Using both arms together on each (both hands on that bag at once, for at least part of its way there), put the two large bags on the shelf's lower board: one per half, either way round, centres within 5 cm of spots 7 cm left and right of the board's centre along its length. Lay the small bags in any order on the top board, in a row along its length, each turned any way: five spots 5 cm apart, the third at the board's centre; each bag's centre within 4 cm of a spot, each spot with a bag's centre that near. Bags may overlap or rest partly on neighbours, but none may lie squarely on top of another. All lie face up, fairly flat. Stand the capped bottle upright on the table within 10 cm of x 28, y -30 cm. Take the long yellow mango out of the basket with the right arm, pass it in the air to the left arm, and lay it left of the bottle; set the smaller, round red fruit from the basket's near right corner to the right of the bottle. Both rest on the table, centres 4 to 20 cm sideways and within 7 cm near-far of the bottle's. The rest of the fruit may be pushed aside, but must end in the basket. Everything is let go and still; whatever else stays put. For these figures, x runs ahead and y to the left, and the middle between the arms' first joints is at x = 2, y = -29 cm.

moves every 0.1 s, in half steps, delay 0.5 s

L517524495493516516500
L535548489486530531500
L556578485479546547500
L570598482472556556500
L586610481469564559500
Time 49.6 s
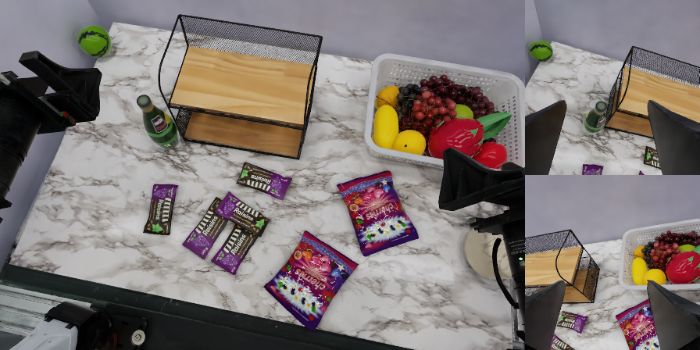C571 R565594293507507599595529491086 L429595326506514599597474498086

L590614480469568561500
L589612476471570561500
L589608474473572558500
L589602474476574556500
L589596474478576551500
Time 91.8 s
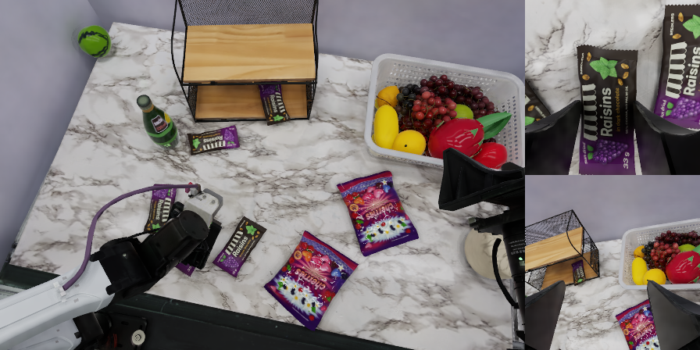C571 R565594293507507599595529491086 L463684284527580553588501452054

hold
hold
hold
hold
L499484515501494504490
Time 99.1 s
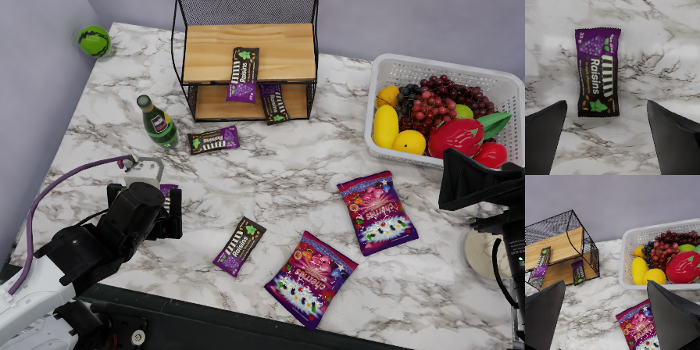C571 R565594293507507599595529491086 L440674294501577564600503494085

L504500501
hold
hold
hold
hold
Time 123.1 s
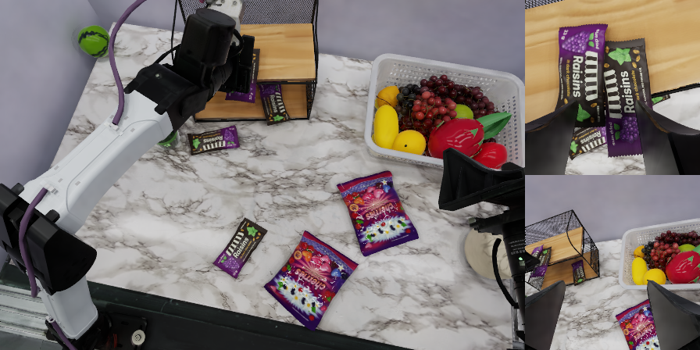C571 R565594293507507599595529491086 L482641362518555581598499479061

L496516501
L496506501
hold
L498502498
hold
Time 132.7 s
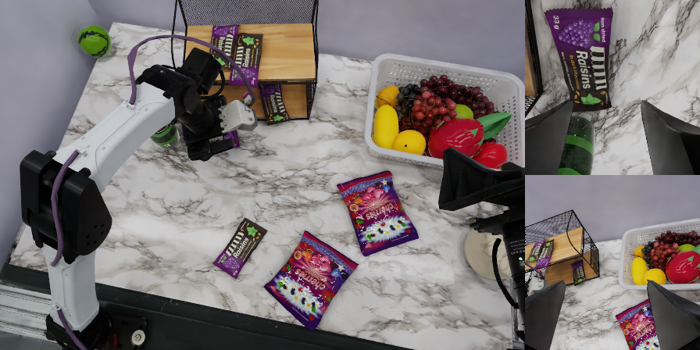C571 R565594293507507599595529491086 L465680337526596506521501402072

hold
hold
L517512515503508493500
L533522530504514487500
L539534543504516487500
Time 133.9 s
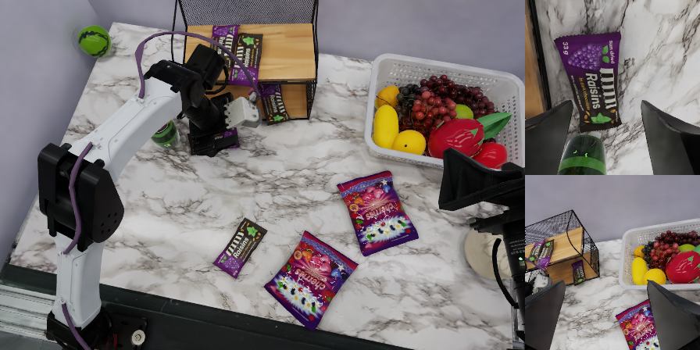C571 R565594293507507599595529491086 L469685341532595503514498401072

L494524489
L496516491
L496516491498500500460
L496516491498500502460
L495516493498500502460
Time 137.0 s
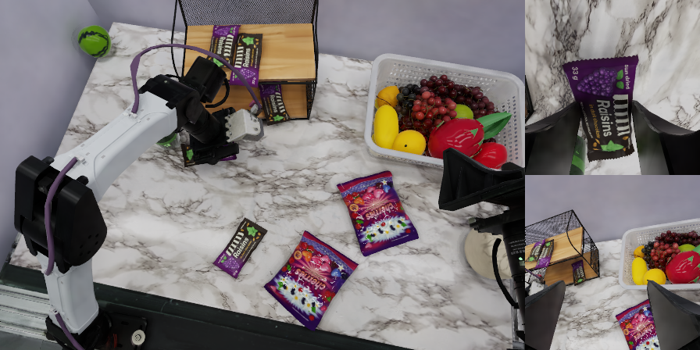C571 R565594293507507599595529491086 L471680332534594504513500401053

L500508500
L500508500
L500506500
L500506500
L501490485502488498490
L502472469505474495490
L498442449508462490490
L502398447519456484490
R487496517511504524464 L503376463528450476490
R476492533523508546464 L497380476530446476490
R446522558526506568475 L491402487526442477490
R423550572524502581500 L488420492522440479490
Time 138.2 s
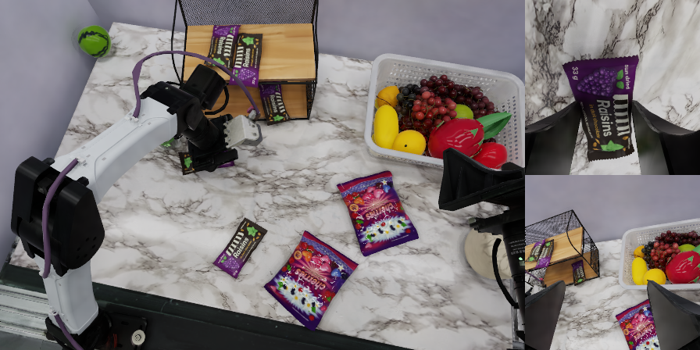C571 R565594293507507599595529491086 L469683326532595502519495402053

R410570581520498590500 L487428494520440480490
R410570581521500594500 L485424495522438479490
R412564579523500595500 L485418497524438479490
R411556577525502597500 L483416497524438479490
R411560575523500597500 L483418497524438477490
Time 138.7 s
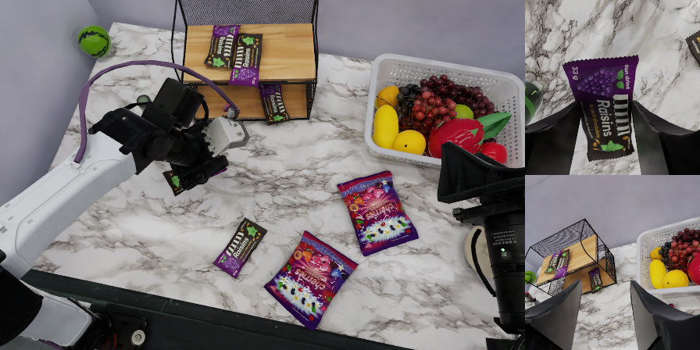C571 R560597297507503600588547493050 L466665315537590522546503411053

R410564573521500596500 L479420498524438479490
R410578573515500587500 L481422496524440479490
R410590573512500579500 L483420495524442479490
R424576568509500564500 L486428493520454480490
R438554567510502551500 L488438492519462482490
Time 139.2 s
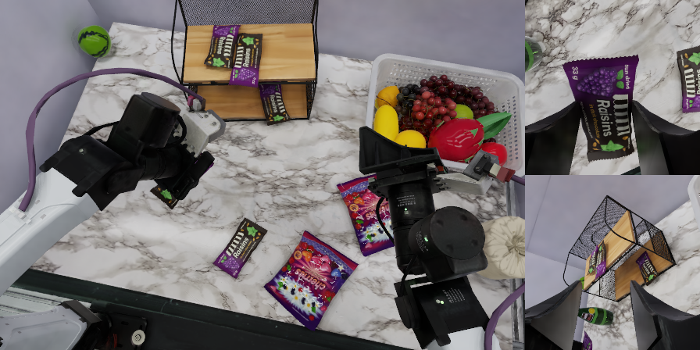C571 R540619313502504600555584496050 L461653310533585542573505432053

R453508571516504538500 L492456500514474489490
R460480575520504531500 L495470507511482494490
R468484576516502521500 L496482511507488496490
R472496577511502514500 L498484513507492496490
R476502574508502509500 L501482514507494496490
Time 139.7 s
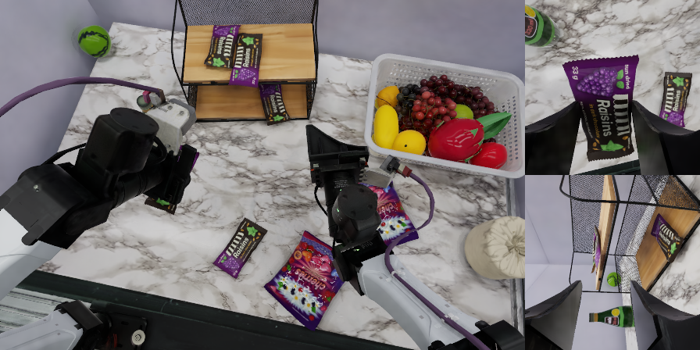C571 R522648327499511599517598490050 L458640306527575560590502457053

R479502569507502507500 L501482514507496496490
R489498545505502505500 L502482512507496496490
R497494525 L504482511507498496490
R500492510 L504484511507498496490
R500490508 L506484509507500495490
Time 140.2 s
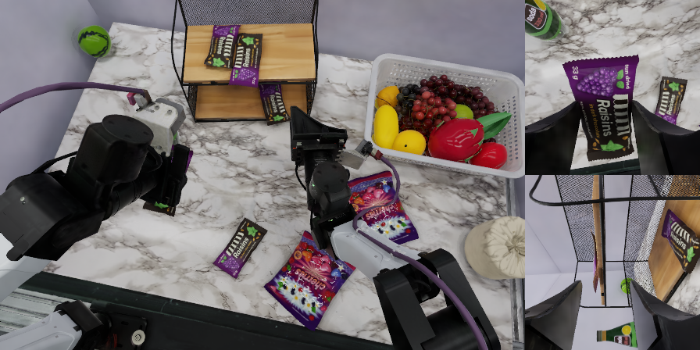C571 R515652342499506600504600494050 L457638305524573564593501464053

R500490508 L508484509505500495490
R500490508 L505486507505500495490
R499492506 L505490503
L502496502
R500504502
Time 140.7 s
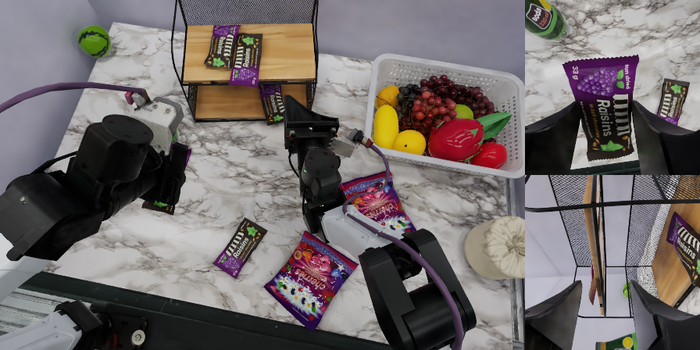C571 R512654348499504600502600496050 L457638306522573565594502466053

R502506502
R502506502
R502506500
L500504498
L500504498
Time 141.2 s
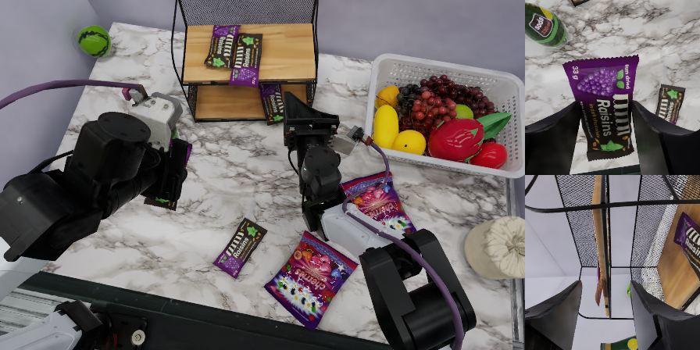C571 R512652349499502600501600498050 L458636307524571567594501466052

L500504498
L500504498
L500504498
R499500516498500498500 L500504498
R497498535495498497500 L500504498
R498492549 L500504498
R501492555 L500504498
R504500552 L500504498
R504508550 L500504498
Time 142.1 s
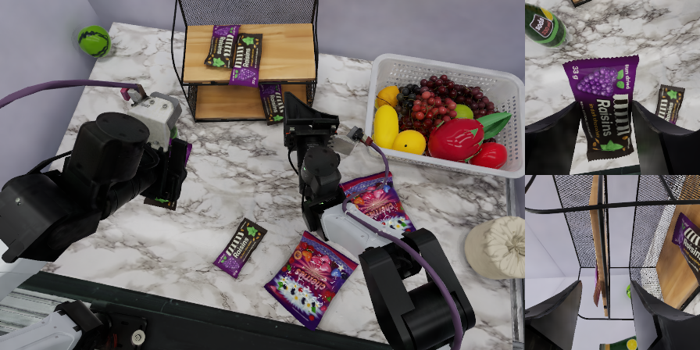C571 R512652349499503600501600497050 L458636307524570567594500466052

R501508549498498498500 L500504498
R501502547500498500500 L500504498
R500498533 L500504498
R501496516 L500504498
R501498506500496500460 L500504498
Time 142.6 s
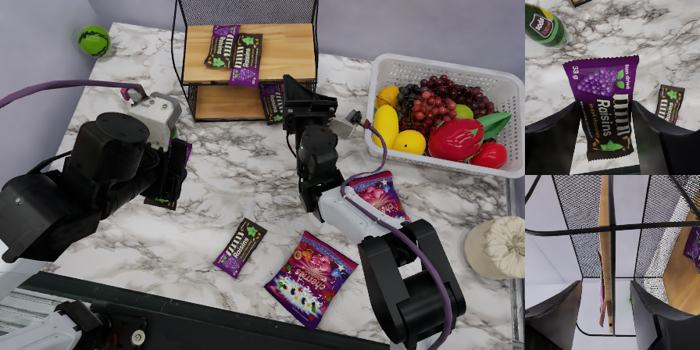C571 R512650358501503600501600497050 L458636307524570567594500466052

R500496502502496500460 L500504498
R500494502502496500462
R502498502500496498487
R502498502500496498488
R502498502500496498488
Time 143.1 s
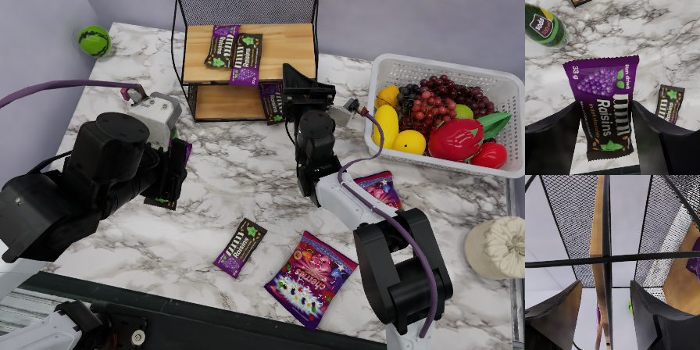C571 R512651365501504600501600496044 L458636307524570567594500466052

hold
hold
hold
hold
hold
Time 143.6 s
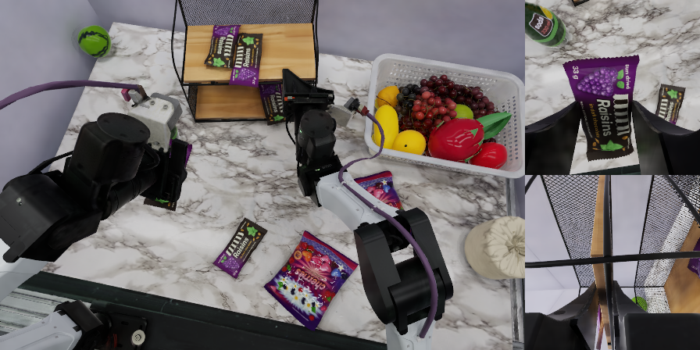C571 R512650365500503600500600497013 L457636307524570567594501466052

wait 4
R500496488502506500490
R502494477502512500490
R499496465502514500490
R502496457502518500490
R500496449502518500490
R497496445500518500490
R495496446500518500490
R495496444500518500490
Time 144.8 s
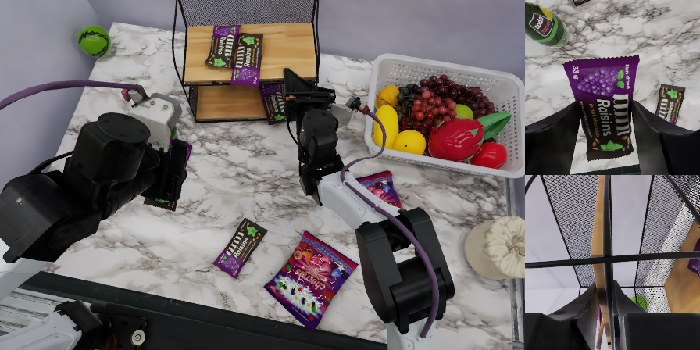C571 R512650365500503600501600497013 L457636307524571567594501466052

R493496444500516500490
R493496442500516500490
R490496441500516500490
R488496441500514498490
R484498440498512498490
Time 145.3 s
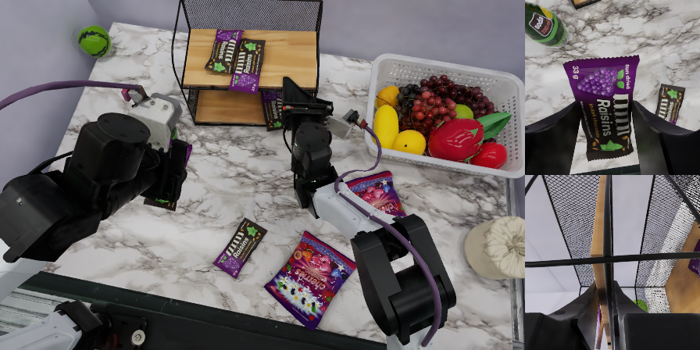C571 R512650359507502600501600498012 L457636307524571567594501466052

R480500441498508498490
R482500451
R486500462
R488500470
R489500474
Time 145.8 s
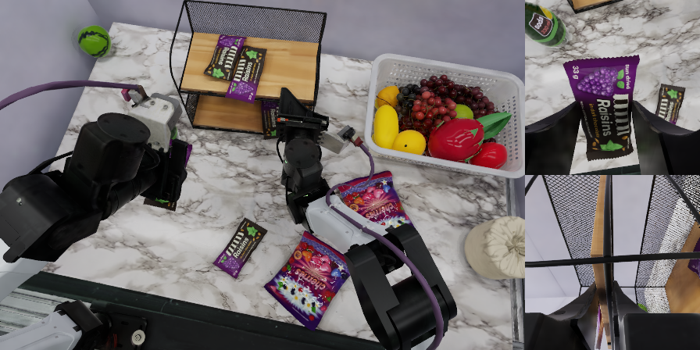C571 R511650352515502599500600498012 L457636307524571567594501466052

R489500474
R488500472
R487500476
R489498486
R491498494
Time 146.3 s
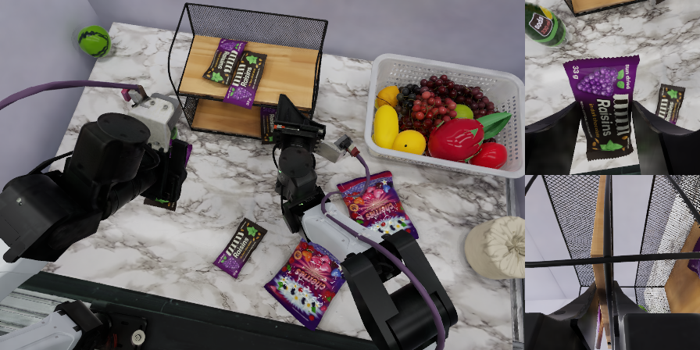C571 R510650349518502598500600498012 L457636307524571567594501466052

R494500499
R494498499
R494498499
R494498499
R494500499
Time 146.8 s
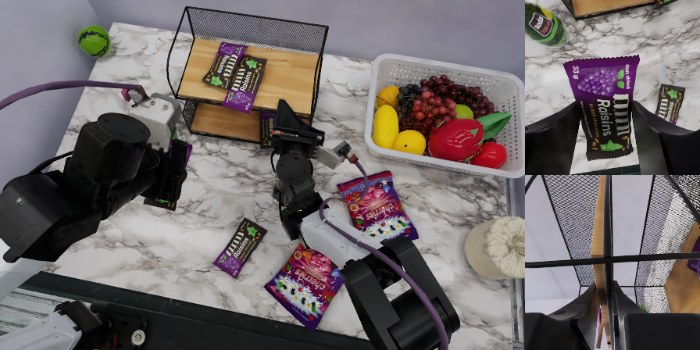C571 R510650346519502598500600498013 L457636307524571567594501466052

R494498499
R494498499
R494500499
R494500499
R494500499
R494500501
R492498491
R491498485500500498490
R486498478
R483498477
R483502475
R483504475
R488504482
R494504491
R500504498500502502538
R502504500502502502538
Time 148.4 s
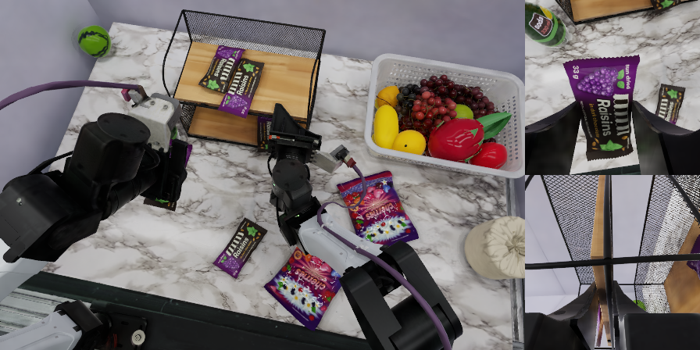C571 R507650343518503598501600497013 L457636307524571567594501466052

R504500501503504504532
R522492508506510511500
R537490511507514513500
R535490511507514513500
R528492509507512513500
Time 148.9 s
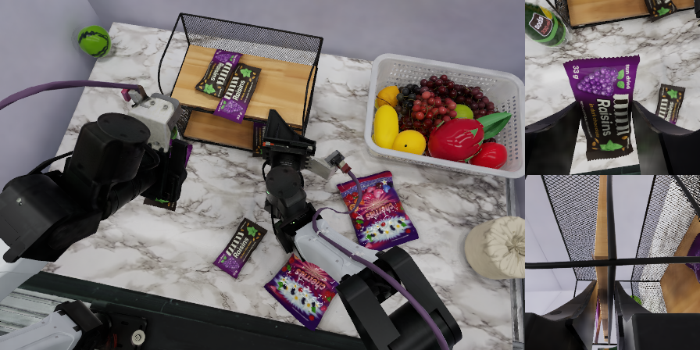C571 R503651339516504599505600495032 L457636307524571567594501466052

R526496507504510509500
R518502507501508506500
R509506504
R500510502
R496510501
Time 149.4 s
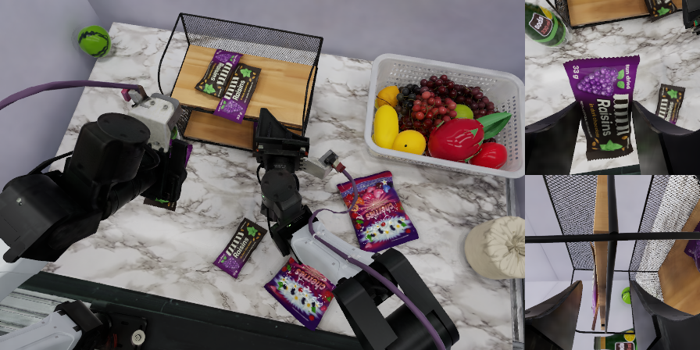C571 R501650338514503599506600496049 L457636307524571567594501466052

R496510501
R494510501
R496508501
R496508501
R496508501
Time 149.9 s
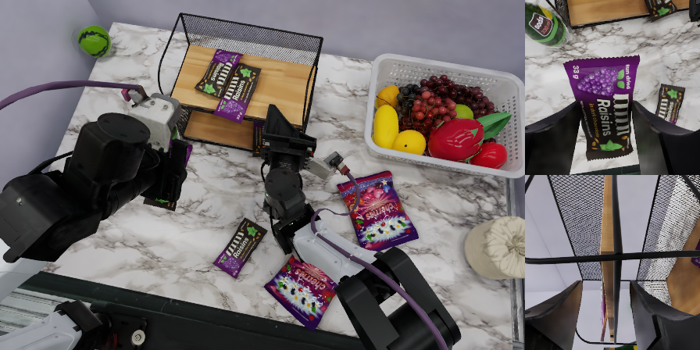C571 R504649339518502598501600498049 L457636307524571567594501466052

R496508501
R496508501
R496508501
R496506501
R496502501
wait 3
R499494474502502500500
R500488449504506501500
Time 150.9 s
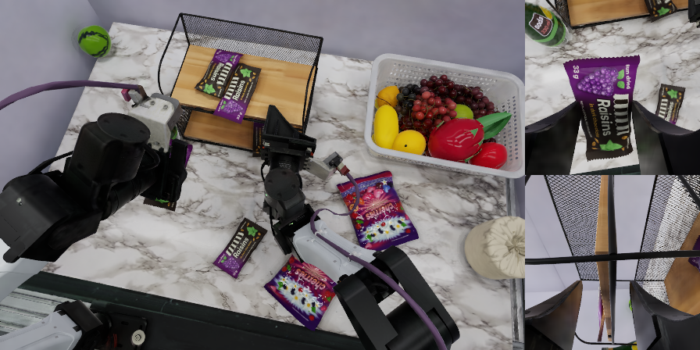C571 R504650339518502598501600498049 L457636307524571567594501466052

R489494414503504493500
R475486387502500487500
R468474390502492471526
R473484405497488456526
R495490444497488444518
R508502470495490434500
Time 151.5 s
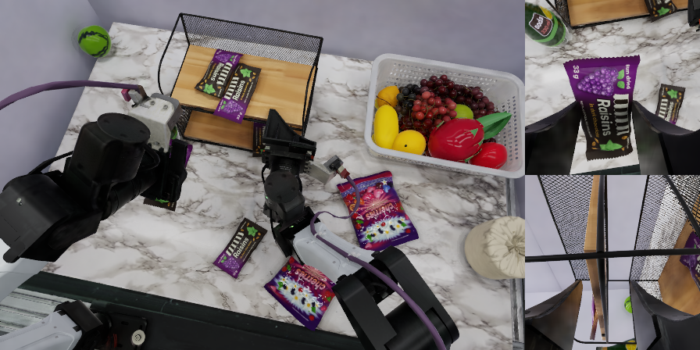C571 R505654337519504598503600495049 L457636307524571567594501466052

R509508484494488428500
R507512486491484422500
R507516486490482420500
R507520486488482419500
R510522488488482417500
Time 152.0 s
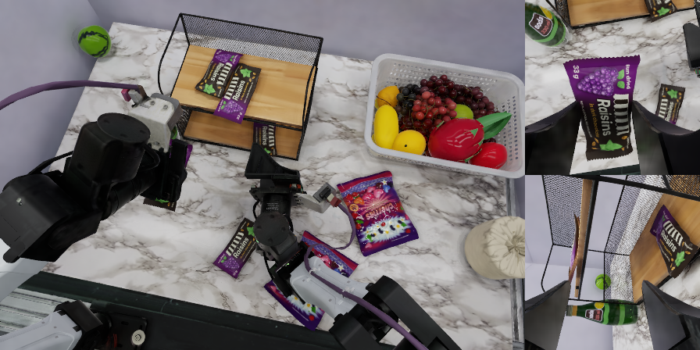C571 R499657320512506599528595490075 L457636307524571567594501466052

R512524489486484417500
R513520491486484417500
R513516493486484419500
R507508496488484421500
R502500500491482424500
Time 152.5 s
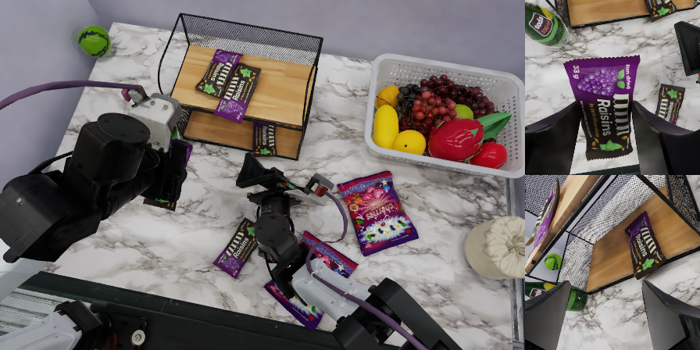C571 R498663318505510599569572489075 L457636307524571567594501466052

R494492509495482436500
R491494514497484445500
R490504533498488462500
R491518547499492474500
R496528554499496484500
